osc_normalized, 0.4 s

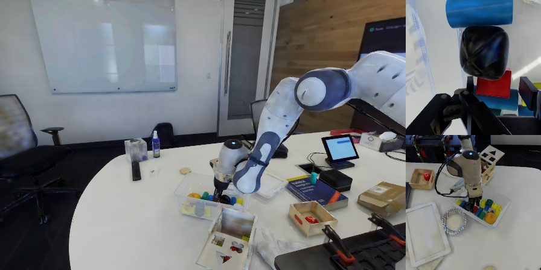R 619 291 35, 29 4 -96, -78 59 -21, 58. Camera -149 614 669, 89 -29 -34, -30 -95 2

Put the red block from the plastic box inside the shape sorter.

[-0.004, 0.000, -0.001, -0.002, 0.000, 0.005, -0.19]
